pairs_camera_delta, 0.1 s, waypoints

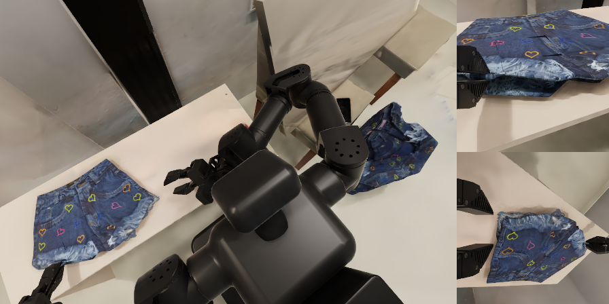R -203 123 918, -77 36 52, -61 -66 -44, 42. L -603 407 904, -10 -48 87, 16 86 49, 9. Camera 1038, 0 -32 -95

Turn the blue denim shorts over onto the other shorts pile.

R: position x=+0 y=+0 z=+0 rotation rx=+0.0 ry=-0.3 rz=-0.2 grip=+1 | L: position x=-4 y=+4 z=-1 rotation rx=-0.1 ry=-0.7 rz=+0.3 grip=-9
